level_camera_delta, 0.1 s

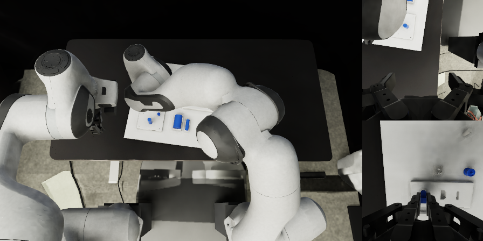R -149 1059 462, 1 100 0, 99 -1 -14, 9. L -249 780 266, 1 100 0, 2 0 -100, 85. Camera 1108, 0 95 31, 100 0 0

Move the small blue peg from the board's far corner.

R500504500500500500491
